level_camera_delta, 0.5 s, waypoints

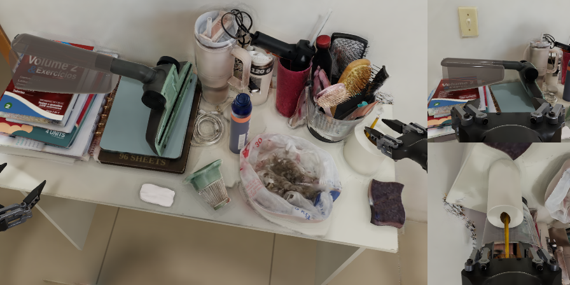R 358 813 499, -35 53 77, -90 1 -43, 45. L -357 742 349, 40 27 88, 91 -1 -41, 90. Camera 965, 0 87 49, 100 0 0

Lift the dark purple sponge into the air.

R524483449492507499502
